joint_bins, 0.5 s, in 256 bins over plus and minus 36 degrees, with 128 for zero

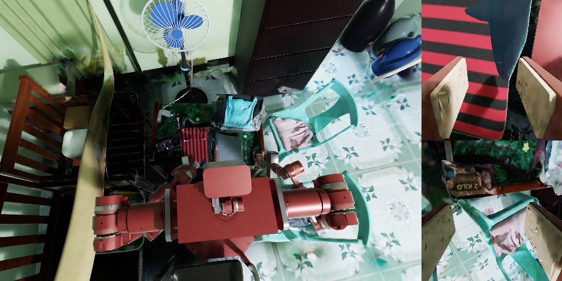R joints 88 -71 -104 -118 6 85 -64, 282 -317 212, 48 -4 -88, 87 -8 48, 51. L joints 82 94 -41 -76 -1 57 36, 328 124 85, 33 -31 -89, -95 -13 -30, 34. Camera -35 42 1453, 36 -2 -93, -9 -100 -1

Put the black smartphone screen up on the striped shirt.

128 128 128 128 128 128 128 173 128 128 128 120 128 135 128 114
